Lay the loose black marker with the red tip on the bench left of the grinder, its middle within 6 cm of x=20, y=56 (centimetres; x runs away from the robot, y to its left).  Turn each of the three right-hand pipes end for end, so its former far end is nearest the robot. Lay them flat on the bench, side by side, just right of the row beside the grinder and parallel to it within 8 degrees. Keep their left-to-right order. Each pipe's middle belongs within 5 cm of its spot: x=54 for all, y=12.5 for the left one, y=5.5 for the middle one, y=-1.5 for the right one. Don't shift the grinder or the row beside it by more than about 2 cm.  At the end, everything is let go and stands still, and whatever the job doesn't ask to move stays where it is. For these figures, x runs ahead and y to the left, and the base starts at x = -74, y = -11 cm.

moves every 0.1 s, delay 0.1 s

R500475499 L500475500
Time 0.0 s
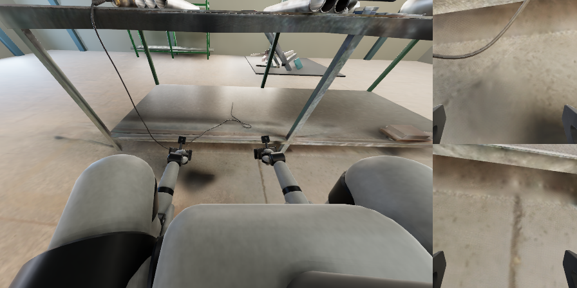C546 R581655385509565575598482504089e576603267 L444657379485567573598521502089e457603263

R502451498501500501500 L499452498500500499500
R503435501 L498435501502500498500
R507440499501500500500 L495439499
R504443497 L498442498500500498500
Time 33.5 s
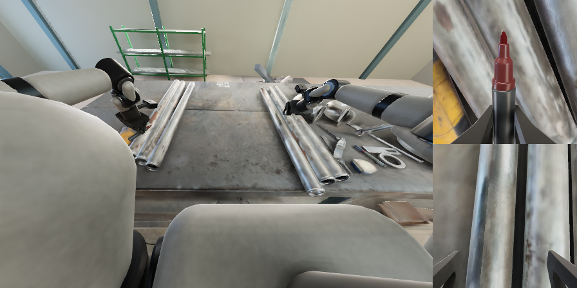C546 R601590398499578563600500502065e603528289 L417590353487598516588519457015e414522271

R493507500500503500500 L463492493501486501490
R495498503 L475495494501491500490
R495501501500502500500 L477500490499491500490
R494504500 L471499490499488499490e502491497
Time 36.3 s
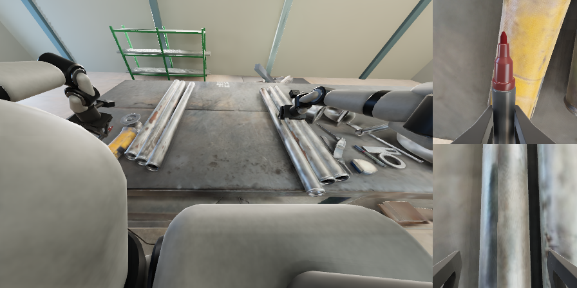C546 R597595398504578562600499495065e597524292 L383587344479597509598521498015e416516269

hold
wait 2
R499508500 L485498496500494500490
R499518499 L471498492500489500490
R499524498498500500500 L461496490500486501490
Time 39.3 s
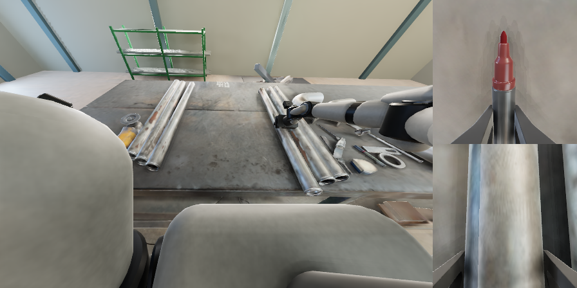C546 R594610397503579561600500495056e592528296 L350610336478597505595520526015e421532285

hold
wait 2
L499504498498499500490
L498510497
R500497500 L502512498
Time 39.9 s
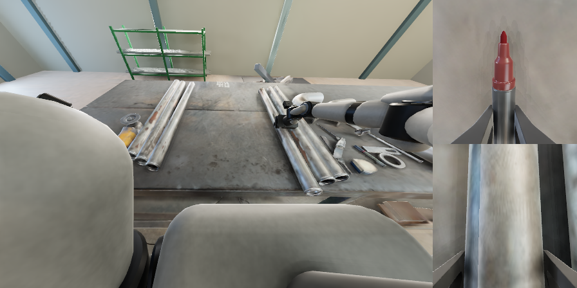C546 R594610397503579561600500495056e592528296 L348610336476597504594523526015e421533285

R500496501 L504510499
R500490501502500499490 L502503500499500499519
R500484502505500499490 L501500500500500499519
R498482503504499500490e499485496 L503488501500500498516
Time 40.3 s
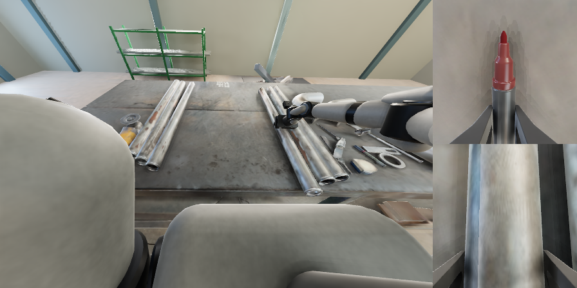C546 R594610397504579561600499495056e592528295 L348613335476597502594523526022e421534286

R501478505504500501490e496483498 L504476501
R503470508504501503490 L503464502
R502465510504501505490 L502457504
R502459511505501506490 L503458503
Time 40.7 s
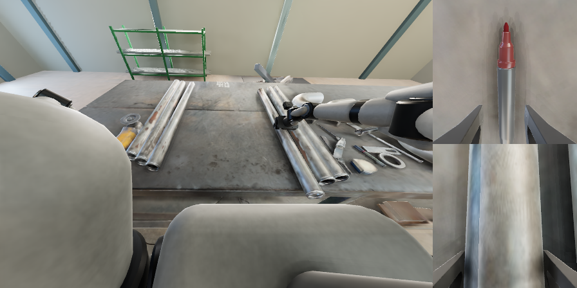C546 R593609395501579561600501496056e593526294 L349605335476597501594522525031e421530285

R504458513506501504490 L503472502
R505441515507502510490 L514470505502506499500
R504424517508503517490 L526464507503511499500
R506431518509503512490 L517469506504507500500
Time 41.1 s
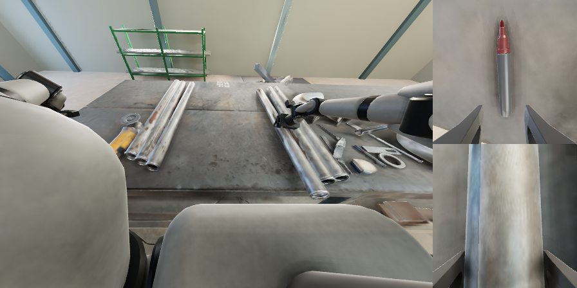C546 R591605392491581558599513497056e594523292 L354594336479598503596520520031e420523280

R508434521511503508490 L513472505505506501500
R505436518510502510490 L521483502503509500500
R502431517509501513490 L532482508503513498500e499479478
R503434520511502509490 L520482507503508499500e502484487
